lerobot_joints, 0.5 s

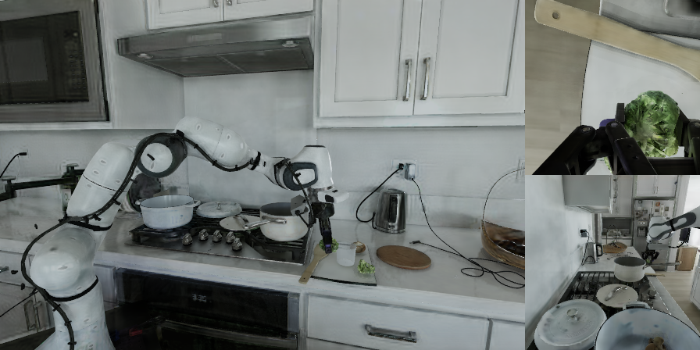R joints -14 29 -2 -84 -2 122 24, 708 -206 84, 12 -7 -99, 64 77 3, 41. Camera 52 -815 476, 54 83 -16, 84 -55 -1
{"j1.pos": -14.1, "j2.pos": 29.1, "j3.pos": -2.1, "j4.pos": -84.3, "j5.pos": -1.5, "j6.pos": 122.1, "j7.pos": 23.9, "grip.pos": 47}

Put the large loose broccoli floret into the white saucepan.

{"j1.pos": -11.0, "j2.pos": 27.3, "j3.pos": -3.0, "j4.pos": -82.3, "j5.pos": -2.7, "j6.pos": 118.0, "j7.pos": 33.2, "grip.pos": 17}
